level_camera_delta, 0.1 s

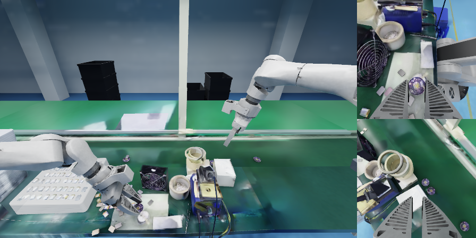R 247 434 593, -22 96 15, 57 0 82, 23. L -168 589 362, 48 88 4, 8 0 -100, 41. Base. Camera 652, 0 46 89, 100 0 0

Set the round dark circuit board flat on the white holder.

R500500500500500500499 L499504497500501500497 B500500500
